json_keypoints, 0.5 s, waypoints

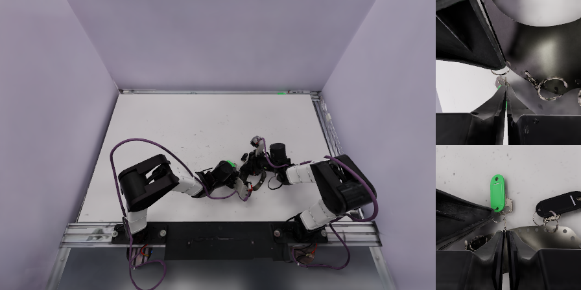R 273 -108 26, 42 76 -50, 64 -64 -43, 2. L 264 -68 20, 45 -68 -58, -64 21 -74, 3. Camera -110 11 854, 52 -1 -86, -1 -100 0
{"right": {"points": [222.8, -198.8, 85.6, 265.9, -100.7, 30.5, 279.9, -114.5, 21.0]}, "left": {"points": [210.1, 14.1, 89.8, 256.7, -65.1, 11.7, 271.7, -70.0, 29.1]}}

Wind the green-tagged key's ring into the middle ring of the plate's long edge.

{"right": {"points": [222.6, -198.1, 86.5, 266.5, -101.2, 30.0, 279.3, -114.0, 21.5]}, "left": {"points": [208.2, 11.9, 95.1, 258.0, -70.2, 22.6, 270.5, -73.8, 37.8]}}
